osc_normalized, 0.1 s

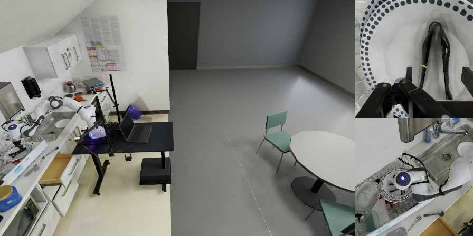R 713 309 121, 32 -12 -94, -81 49 -34, 70. Camera -948 1936 1553, -5 -83 -56, -100 6 0

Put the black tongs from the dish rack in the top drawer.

[0.018, 0.002, -0.041, 0.006, 0.038, 0.001, -0.58]
